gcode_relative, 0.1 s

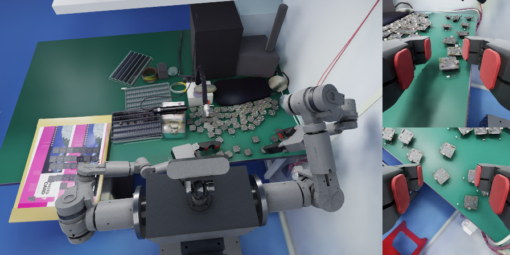R 368 -462 110, 33 27 -90, 63 -78 -1, 106. L 372 -175 48, 28 -91 -30, -96 -28 -7, 71. Camera -160 24 1284, 50 -3 -87, -10 -99 -2

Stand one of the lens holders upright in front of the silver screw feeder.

T1 G91 G1 X0.0 Y0.0 Z0.0 A0.0 B0.0 C0.0 S105.7
T2 G91 G1 X-0.4 Y0.5 Z11.3 A0.0 B0.0 C0.0 S105.6
